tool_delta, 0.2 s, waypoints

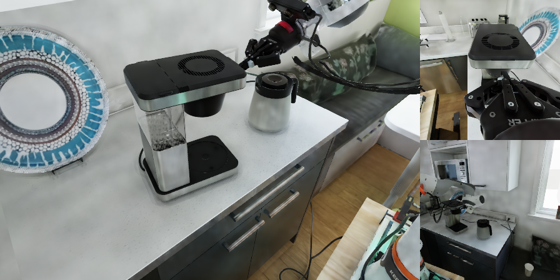R 86 311 671, -81 42 -42, -46 0 89, 1. Camera 810, 0 64 76, 100 0 0

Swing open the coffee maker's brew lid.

R514498517500500499499
